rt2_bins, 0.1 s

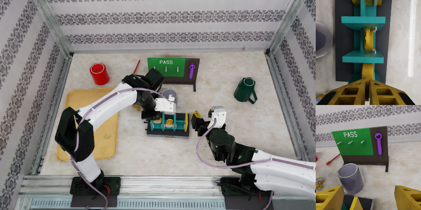R 233 -130 204, 96 21 -16, 18 -97 -16, 55. L 255 52 142, 3 -30 -95, -100 3 -4, 4. Camera -185 17 963, 51 3 -86, 1 -100 -3

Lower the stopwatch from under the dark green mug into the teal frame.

0 128 128 128 128 128 128 108 128 127 125 129 129 128 255
